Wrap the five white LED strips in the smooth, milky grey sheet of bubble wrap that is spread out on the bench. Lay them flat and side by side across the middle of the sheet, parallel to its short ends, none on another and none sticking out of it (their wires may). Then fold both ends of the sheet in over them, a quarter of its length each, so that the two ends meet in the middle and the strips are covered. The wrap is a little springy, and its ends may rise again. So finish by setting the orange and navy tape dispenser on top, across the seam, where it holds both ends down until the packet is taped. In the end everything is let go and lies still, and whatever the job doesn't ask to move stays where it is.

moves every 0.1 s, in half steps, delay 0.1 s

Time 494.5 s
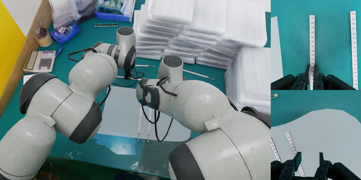C561 R532728358501600500590499455041e540588266 L489738402500600500516500599010e451617302

R550500542498536502500 L500466500
R550500544500536500500 L503450483500512500490
R548502543500536500500 L503448469500524502490
R546500543500536500500 L509470454500532500490
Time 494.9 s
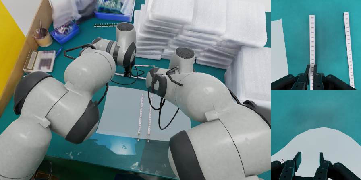C561 R543728367500600500574500432041e541592271 L490730400500600500522500598010e450613300

R550500544500536500500 L508490450500536500490
R550498544500536500500 L506504450500536500490
R548500543500536502500 L508502452500536500490
R548500545500536502500 L510498452500536500490
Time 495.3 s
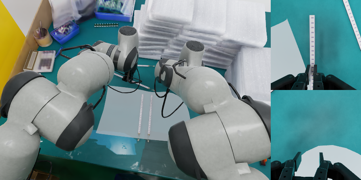C561 R554728376500600500552500414041e542597277 L492727390500600500547500588010e449605295

R550500544500536500500 L508500452500536500490
R548500545500536500500 L508500452500536500490
R548498547500536500500 L508500452500536500490
R550500546500536500500 L507500454500536500490
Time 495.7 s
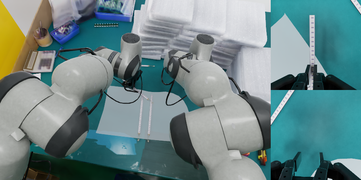C561 R566728385501600500526500403041e544603283 L495727380500600499570501571010e447600290

R550498546500536500500 L506502452500536500490
R546500545500536502500 L508500452502536500490
R548498545500536502500 L508500452502536500490
R550498546500536500500 L508500452500536500490
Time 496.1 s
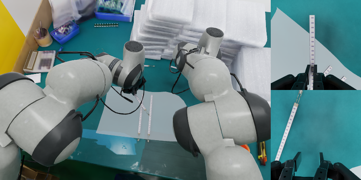C561 R577728394500600500498500400041e548611289 L497727370500600500587500549010e446595286

R548498547500536500500 L506502452498536500490
R546500547500536502500 L507500454500536500490
R544498543500532502500 L507500458500532498490
R529498530500520500500 L504500473500520500490
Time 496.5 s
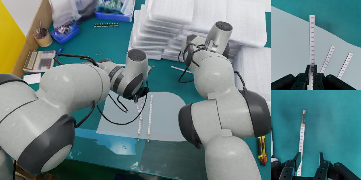C561 R588729403500600500470500405041e554619295 L499727360500600500597500523010e444591283

R504496513500506500500 L502502475500520500490
R492498503 L503502471500524500490
R496498501 L507500466500522498490
L500500486500512500490
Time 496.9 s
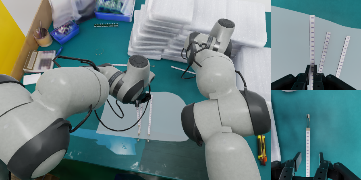C561 R590729406500600499465500406041e556622297 L501727353500600500600500507010e442589281

L498500490500508500490
L500502488500510500490
L503502483500512500490
L500500486500512500490
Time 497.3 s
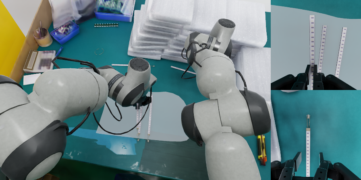C561 R590728406500600500465500406041e556622297 L502727350500600500600500498010e442588280

L500500488500510500490
L500500486500510500490
L500502490500508500490
L499502496
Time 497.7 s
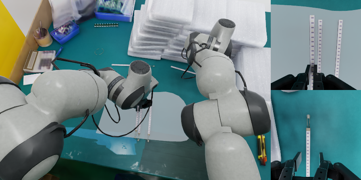C561 R590728406500600500465500406041e556622296 L502727348500600500600500490010e441587279

hold
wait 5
R500514500 L500512500
R500526498 L500522500
R500532500 L501526504
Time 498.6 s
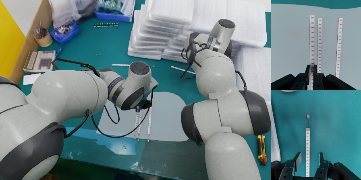C561 R590730405500600500465500406041e556623297 L502728347500600500599500489010e441587279

R500526502 L503520504
R501516504 L502512502
R501514504 L502514502
R501516504 L502516502
